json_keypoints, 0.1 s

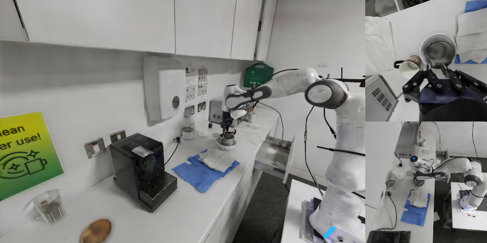R 622 -193 128, 4 -7 -100, 19 98 -6, 36. Camera 228 786 590, 60 -72 -36, -77 -64 -1
{"arm": {"points": [617.8, -184.9, 247.9, 616.8, -220.7, 129.9, 627.7, -165.7, 126.5]}}

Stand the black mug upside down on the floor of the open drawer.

{"arm": {"points": [623.5, -232.9, 250.5, 638.0, -260.1, 131.2, 635.0, -204.4, 131.2]}}
